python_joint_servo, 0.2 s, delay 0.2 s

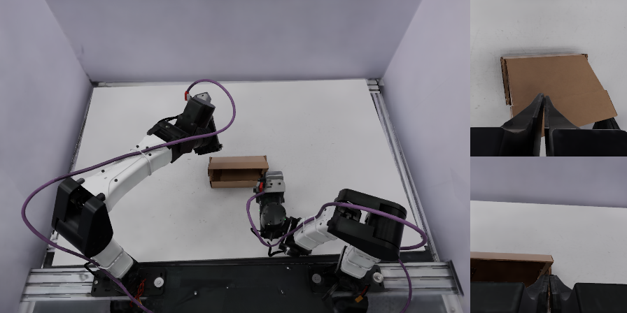R joints 65 93 21 72 66 -3, 271 -94 130, 100 -2 -1, -2 -100 5, 0. L joints -36 93 78 -34 -6 -41, 346 51 180, 60 -30 -74, -1 -93 37, 0. Camera -176 -4 969, 52 0 -85, -2 -100 -1
right.servo_j([1.129, 1.632, 0.361, 1.258, 1.153, -0.044])
right.gripper.move(0.000)
left.servo_j([-0.629, 1.622, 1.370, -0.594, -0.106, -0.711])
left.gripper.move(0.000)

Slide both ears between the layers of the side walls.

right.servo_j([1.128, 1.632, 0.361, 1.257, 1.152, -0.044])
right.gripper.move(0.013)
left.servo_j([-0.520, 1.892, 1.574, -0.639, 0.203, -0.664])
